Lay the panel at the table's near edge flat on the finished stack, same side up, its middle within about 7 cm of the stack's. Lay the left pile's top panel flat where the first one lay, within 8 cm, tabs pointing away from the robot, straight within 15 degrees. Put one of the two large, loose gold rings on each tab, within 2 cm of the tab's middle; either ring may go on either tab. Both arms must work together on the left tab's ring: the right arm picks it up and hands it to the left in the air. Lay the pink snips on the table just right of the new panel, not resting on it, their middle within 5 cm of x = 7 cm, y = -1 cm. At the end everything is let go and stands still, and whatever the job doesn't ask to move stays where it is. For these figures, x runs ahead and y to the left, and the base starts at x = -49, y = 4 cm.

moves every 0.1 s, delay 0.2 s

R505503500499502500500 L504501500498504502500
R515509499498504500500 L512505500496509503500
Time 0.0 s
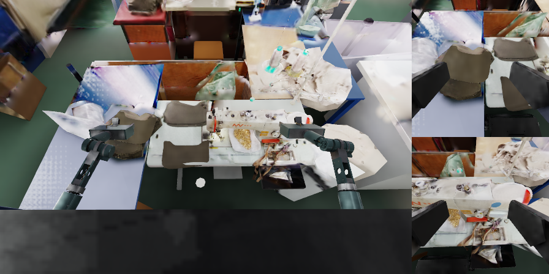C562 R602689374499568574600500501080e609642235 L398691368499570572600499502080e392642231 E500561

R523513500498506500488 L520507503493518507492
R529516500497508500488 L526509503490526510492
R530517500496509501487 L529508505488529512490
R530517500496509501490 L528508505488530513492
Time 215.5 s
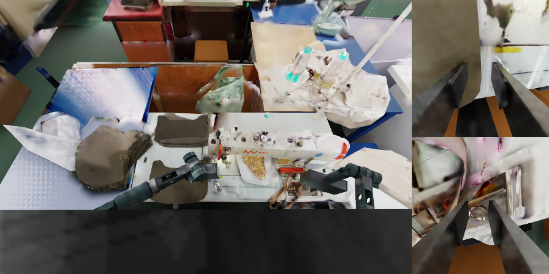C561 R628719302500600501594501467025e607638219 L504712311521598501598479500030e420636257 E500561

R459485505499504505500 L469468486500500473500
R444491505498504506500 L457471483500500471495
R438494505499504507500 L456470482500499470495
R435494502499505508500 L458473483500499473495
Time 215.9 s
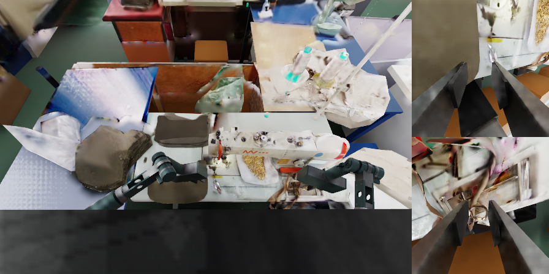C561 R613710303494600499592505462025e601638220 L494696305554584500584446500027e397638243 E500561

R436494501498505508500 L461477485499499477500
R435494501499505509500 L473484490499500484500e464486480
R435493500499505508500 L482493495500500491500
R435493499498505508500e481496498 L493496498500499496500
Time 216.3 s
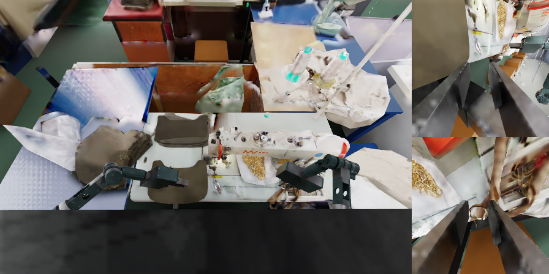C561 R586707303482598498588515455025e589637220 L479685299579561500561421500023e374634230 E500561

R435493499498505508500e488496498 L497500499
R437494499499504507500
R436493499499504508500
R435492499498505508500e489496500
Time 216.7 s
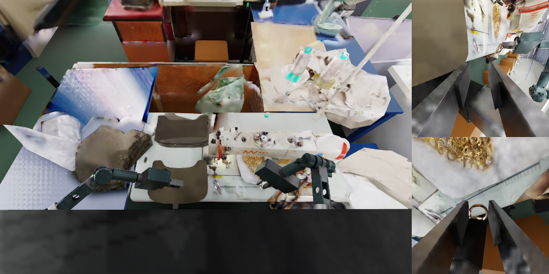C561 R563704303473596498583522448025e581636220 L477684298582558500558418500023e370633228 E500561

R435493499498505508500e497499502
R438493500499504507500
R437491501498504507500 Le495498503
R436488503498504508500e489497508 Le495498504
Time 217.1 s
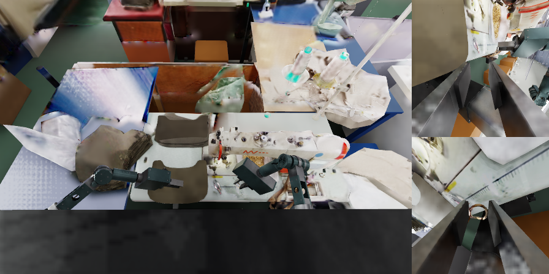C561 R533701303461592498575530441025e574633220 L477684298582558500558418501023e370633228 E500561

R436486505499505508500e496500511
R440487506499504507500
R439484507498504508500
R443482509498505507500e489497517
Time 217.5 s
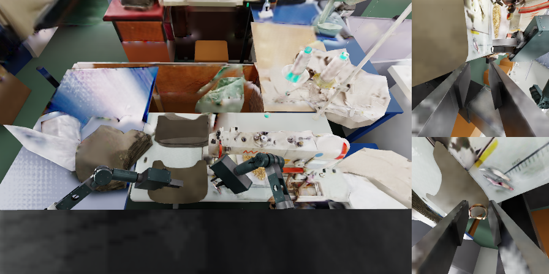C561 R510697304452588499567536435025e568632223 L477685298582558501558418501023e369632228 E500561

R449483510499504506500e497500519
R467489507500502504500
R479493504499501503500
R490497502e507504509
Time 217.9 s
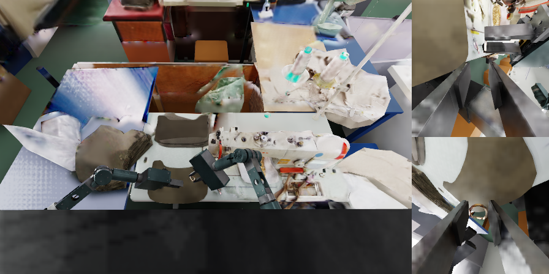C561 R488690308444583500560540431025e563630229 L477685298582558501558418501023e369632228 E500561

R497498501e510505506
R502501501
hold
hold
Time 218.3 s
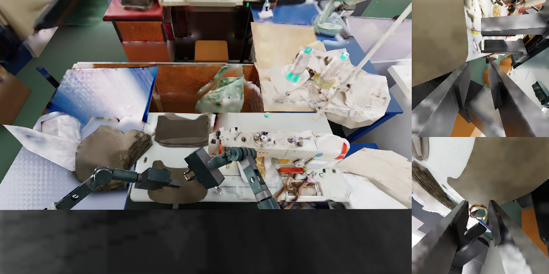C561 R483689308442582500558541430025e564631232 L477684298582558501558418501023e369632229 E500561

L504501503
L508503506501501500500
L510504508
L510504510
L508504509
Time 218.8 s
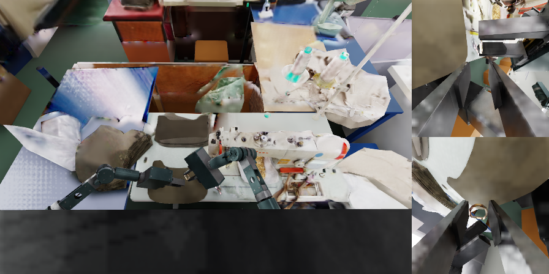C561 R483689308442582500558541430025e564631232 L479685300582558500558418500023e371633230 E500561

L507504508
L504502505500500500477
L501500502500500500477
hold
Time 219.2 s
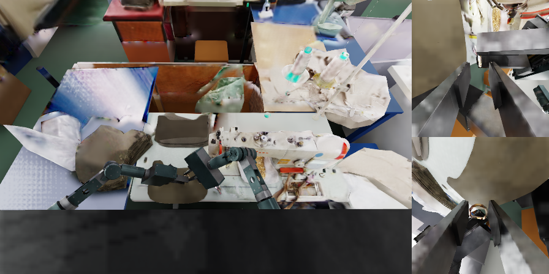C561 R483689308442582500558541430025e564631232 L483687304582558501558418500003e374634234 E500561

hold
hold
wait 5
R500500500500500500514
R500500500500500500513
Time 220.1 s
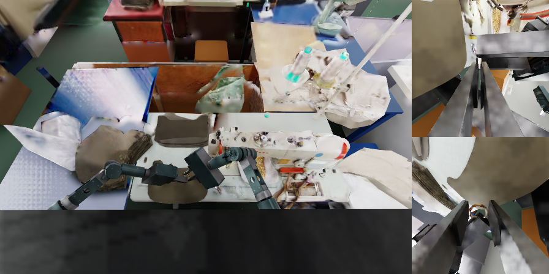C561 R483689308442582500558541430025e564631232 L483687304582558501558418500002e374635234 E500561

hold
hold
hold
hold
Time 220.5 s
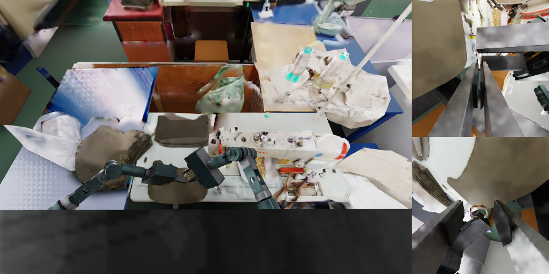C561 R483689309442582500558541430038e565631232 L483687304582558500558418499001e374635234 E500561

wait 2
R506497502
R512494505
R523497502e530512505
R532501498e543516502
R546513489
R551519481
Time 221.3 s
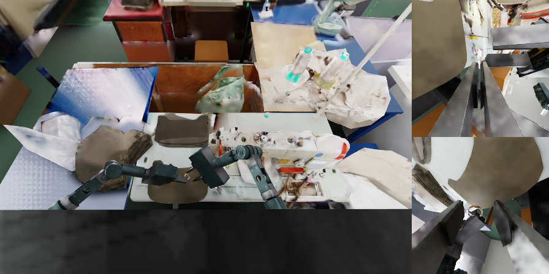C561 R492688309442582499558541430038e573634231 L483687304582558500558418499001e374635234 E500561

R556525482502499497500 L495502502499496501499
R558526489505498495500e545505480 L490504505498491503499
R559526498509495491500e545503487 L479509511496482506499
R560526504512493488500 L471512515494474508499
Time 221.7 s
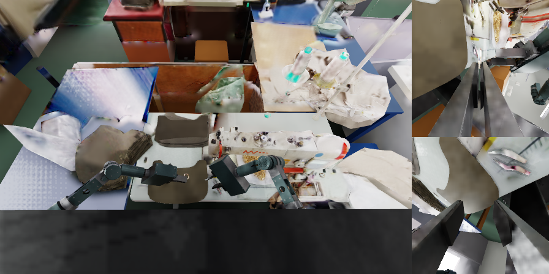C561 R514696303444583502560542432038e590637224 L481688305580560505560420504001e376635229 E500561

R559523507513493488500 L467514515493470509499
R560521507513493487500 L466514516493469509499
R561515505513493487500 L466514516494469509499
R562510503513492488500 L466514517494468509499
